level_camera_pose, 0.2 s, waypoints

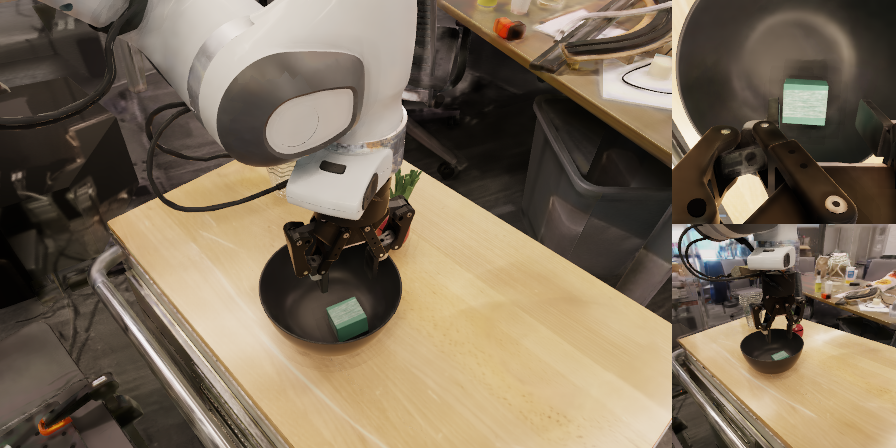R 12 457 383, -3 100 0, 92 2 39, 58. Camera 542, 0 70 72, 100 0 0
R503614346497600500592502539058

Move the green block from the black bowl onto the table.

R503614343500600500592500540058
